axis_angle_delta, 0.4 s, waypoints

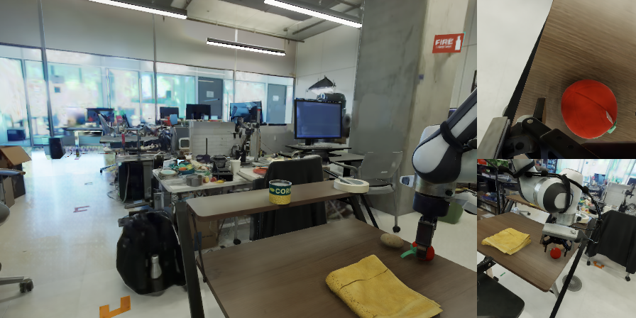R 614 -204 21, -2 1 -100, -41 91 2, 89. Camera 252 513 379, 90 -40 -18, -40 -92 3

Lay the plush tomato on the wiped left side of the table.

position: 0.2 -0.2 0.1; rotation: -0.74 -0.68 0.04 1.0
